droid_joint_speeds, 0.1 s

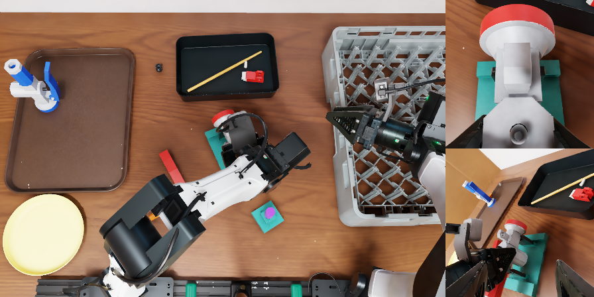R joints -16 88 48 -10 -71 -2, 354 -189 194, 47 85 -25, 53 -50 -69, 48. L joints -52 112 71 -35 -42 -70, 335 14 77, 65 28 -71, 40 -92 0, 37. Camera 29 38 898, 34 1 -94, 1 -100 0

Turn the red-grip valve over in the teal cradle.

[0.00, 0.00, 0.00, 0.00, 0.00, 0.00, 0.47, 0.00, 0.04, -0.04, 0.07, 0.00, 0.00, 1.00]
